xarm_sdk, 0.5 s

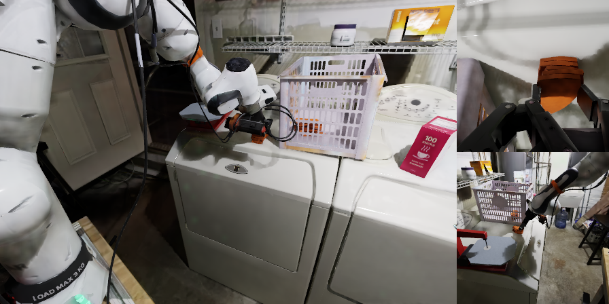R 716 4 41, 50 12 -85, -23 97 1, 45. Camera 44 -455 449, 62 58 -52, 67 -75 -4
arm.set_servo_cartesian([715.8, 4.4, 40.7, 179.6, 31.3, -167.1])
arm.set_gripper_position(435)

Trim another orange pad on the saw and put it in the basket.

arm.set_servo_cartesian([713.2, 38.6, 128.8, 179.9, 31.1, -165.9])
arm.set_gripper_position(62)
